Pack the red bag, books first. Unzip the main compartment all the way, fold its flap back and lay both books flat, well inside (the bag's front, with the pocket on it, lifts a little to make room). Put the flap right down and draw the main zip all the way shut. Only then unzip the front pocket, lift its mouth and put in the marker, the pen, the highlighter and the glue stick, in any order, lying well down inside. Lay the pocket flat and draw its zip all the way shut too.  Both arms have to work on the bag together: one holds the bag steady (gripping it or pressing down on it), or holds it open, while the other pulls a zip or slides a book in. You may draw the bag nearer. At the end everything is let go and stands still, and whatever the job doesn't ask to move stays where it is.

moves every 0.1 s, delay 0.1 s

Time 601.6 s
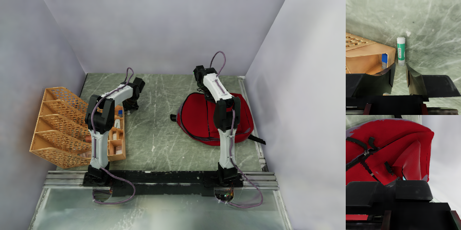C559 R571711403561578515578443473000 L436735399462589524589529535031

L499501502504500495500
L498502501503500496500
L499502501502500496500
L499500501502500496500
L499499501502500496500
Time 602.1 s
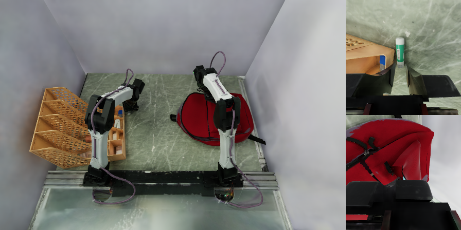C559 R571711403561578515578443473000 L436737399462589525589528536031

L499499501502500496500
L499499501502500496500
L499499501502500496500
L499500501502500496500
L499499501502500496500
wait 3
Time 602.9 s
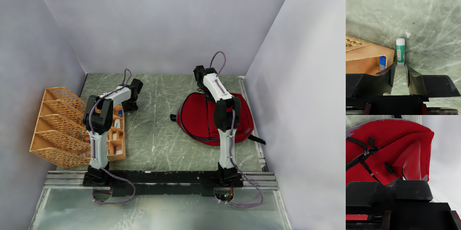C559 R571711403561578515578443473000 L436737399465590526590524537031

hold
hold
L501500499500501500468
L501500498500501500468
L500499498500500500480
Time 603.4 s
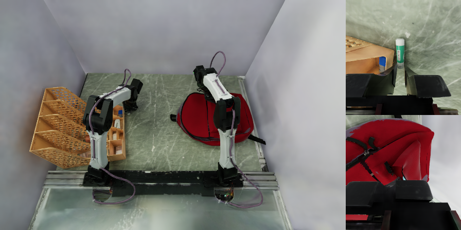C559 R571711403561578515578443473000 L436737400466590527590524536019

L500499498499500500481
L500499498499500500481
L500499498499500500481
L500499498
L500499498
L500499498
L500499498
L500499498
L500499498
L500499498
L500499498
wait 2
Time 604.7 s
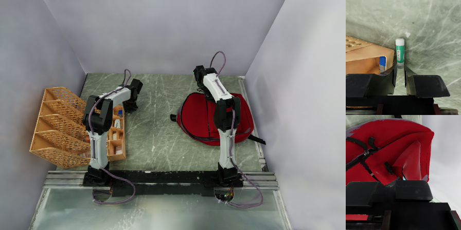C559 R571711403561578515578443473000 L436737399466590526590524536019

hold
L503486501
L506473503
L510452506
L514436511503500500490
L521432505504504500490
L526436495504509501490
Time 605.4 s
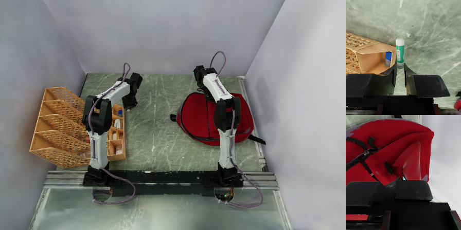C559 R571711403561578515578443473000 L438722402467590526590523536019

L536452480505522501490
L543463473507534501490
L548471471510543500490
L552476475512547499490
L556478483515549497490
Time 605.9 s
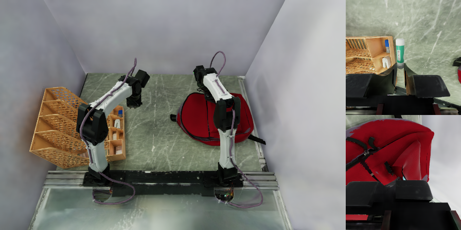C559 R571711403561578515578443473000 L451707388479589540598522502019

L559480487515550497490
L561480486516550496490
L563479486516550496490
L564478484516551495490
L564476483516551495490
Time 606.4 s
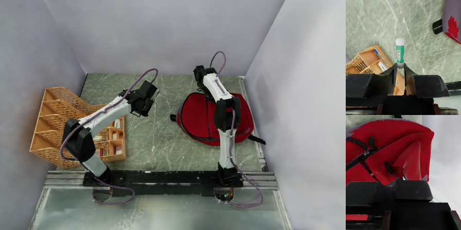C559 R571711403561578515578443473000 L471700376515584553580521444019

L565476482516551494490
L566477480516551494490
L566481484517551495490
L565485489518551495490
L558491499525547498490
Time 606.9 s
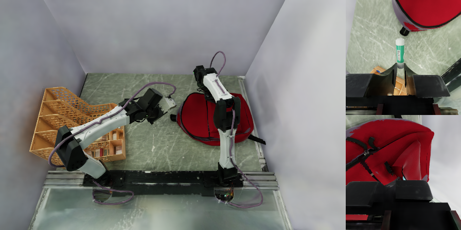C559 R571711403561578515578443473000 L489695367547577544536528411019

L552495505532543500490
R501499500 L547499512538540502490
R502498501 L546496517542539501490
R503497501 L549490523544539499490
R504496501 L550488526545539498490
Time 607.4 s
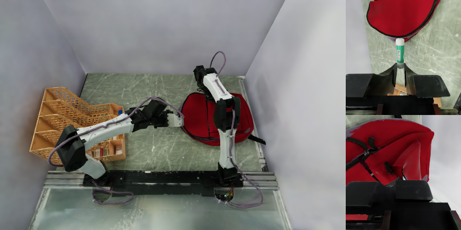C559 R571711403561578515578443473000 L499701368561567542491559419019

R505496501 L551489526545539498490
R505495501 L551494524545539499490
R505494501 L556502525535530498490
R505493501 L561505527526520497490
R505492502 L567505529517512494490
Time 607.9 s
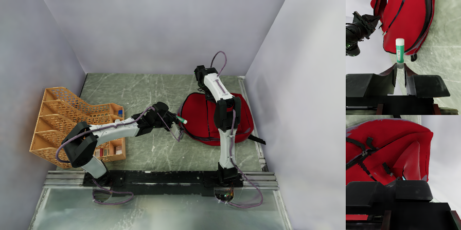C559 R572711403562578514578443474000 L511706374573557538464579450019

R506491502 L573500528513507492490
R506491502 L558488520511505490490
R505491502 L540483511509503491490
R505491502 L522483507507502492490
R505491502 L516484507506501493490
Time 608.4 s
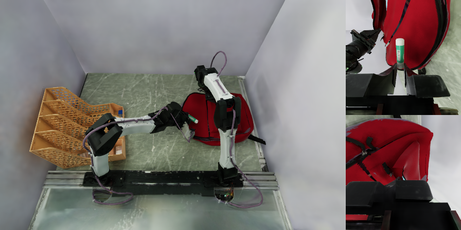C559 R572711403562578514578443474000 L526710379575555536462582456019

R505491502 L515484508506501493490
R505491502 L515485507506501493490
R505492502 L514486507506501494490
R503492502 L511491505504500495490
R500493501 L507496502503500497490
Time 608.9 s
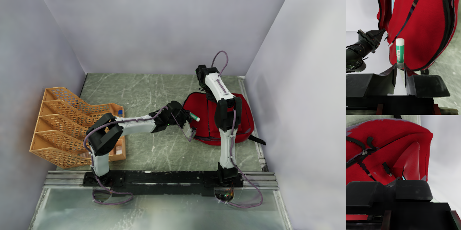C559 R574710403561578514578443473000 L529707381578550538465585460019

R499495501 L504497501
R498496500 L501498501
R498498500
R498499500 L499502499
L499502499
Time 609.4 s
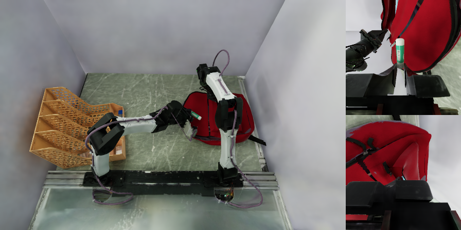C559 R574709403561578515578444473000 L530706382579547539468587462019

L499503499
L499503499
L498503500
L499502499
L499502499
L499502499
L499503499
L499503499
L499502499
L499502499
L499502499
L513506500501504501490
L528510502503507502490
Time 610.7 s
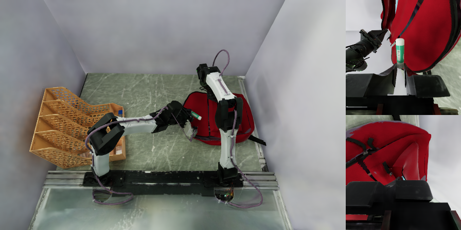C559 R574709403561578515578444473000 L530706382579547540467586462019

L527509502503506502490
L534506501504508501490
L537502499504508501490
L545499500504507499490
L548502497503506499490
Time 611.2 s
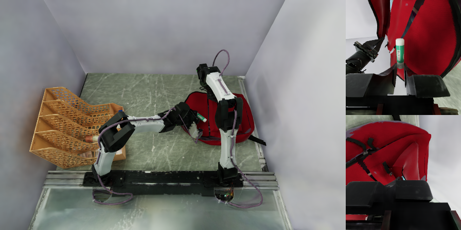C559 R574709403561578515578444473000 L543711383580548536462587468019

L545507494502504500490
L543508495
L538506497
L533504499
L528504499499498500490
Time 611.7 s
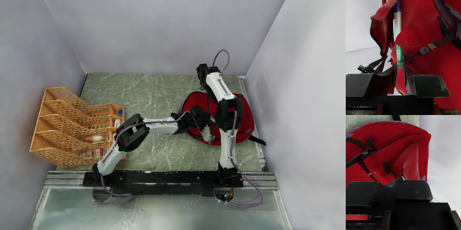C559 R574709403561578515578444473000 L561716380581548533460587472019

L525503499498497499490
L519502499498498499490
R498502501 L518501497497499498490
R496503502 L518501494497500498490
R496503502 L519502493497500497490
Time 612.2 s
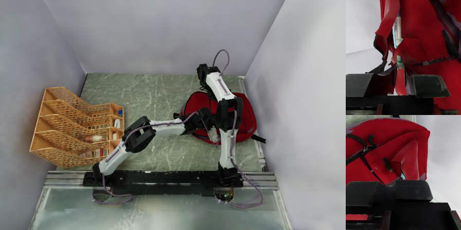C559 R575708403563576514576441473000 L566717381580549535460587470019

R496503502 L515502492497501498490
R496503501 L514503492497501498490
R497504501 L513504491496502498490
R497503501 L515504490496502498490
R498503500 L516505490496502498490
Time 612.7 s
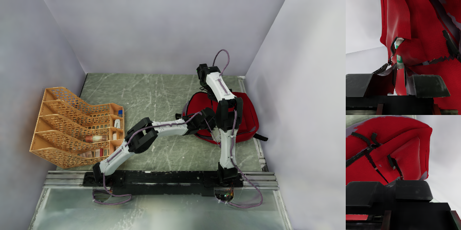C559 R575708403562577514577442473000 L570716380580548536462587470019

R498502500 L515507489496502499490
R499502501 L510507492496502499490
L505506496496501500490
L502504498497501500490
L502504497497501500490
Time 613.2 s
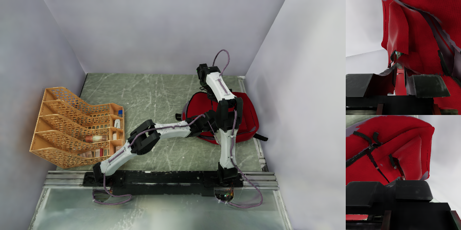C559 R574708403561578514578443473000 L574717377581547534462587470019

L502503498497501500490
L502503498497501500490
L502503498497501500490
L501503498
L500503498
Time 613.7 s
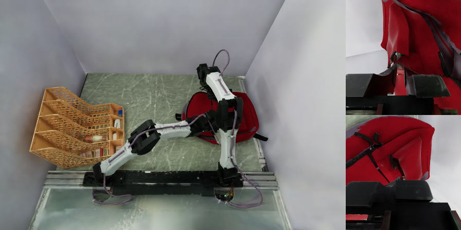C559 R574708403561578515578444473000 L574718377582548533462587468019

L500503499
L500502499
L499502500
L499502500
L499502501
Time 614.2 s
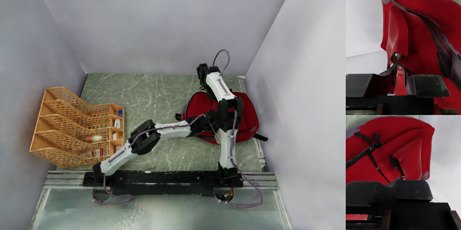C559 R574708403561578515578444473000 L575718377582548532462587468019

L499502500
L499502501
L499502500
hold
L499502500
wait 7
R491502497499500502500
R482503496499499504500
R481506495496496515500
R480508494494492527500
R483510493492489536500
R487508493492488541500
R490507496493488543500
R486509498493486544500
